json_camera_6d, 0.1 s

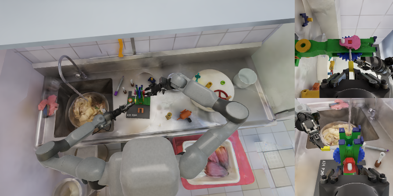R -20 -41 1132, -70 22 68, 4 -94 34, 32. L -95 35 1112, 87 -49 11, -6 -31 -95, 13. Camera 1285, -2 -34 -94
{"right": {"position": [-0.020, -0.041, 1.132], "rotation": [-0.713, -0.265, -0.650, 0.037, -0.939, 0.342], "gripper": 0.032}, "left": {"position": [-0.095, 0.035, 1.112], "rotation": [-0.499, -0.815, 0.296, -0.055, -0.311, -0.949], "gripper": 0.013}}

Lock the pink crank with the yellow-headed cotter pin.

{"right": {"position": [-0.020, -0.041, 1.132], "rotation": [-0.714, -0.266, -0.648, 0.038, -0.938, 0.343], "gripper": 0.000}, "left": {"position": [-0.094, 0.031, 1.113], "rotation": [-0.498, -0.815, 0.296, -0.055, -0.310, -0.949], "gripper": 0.000}}
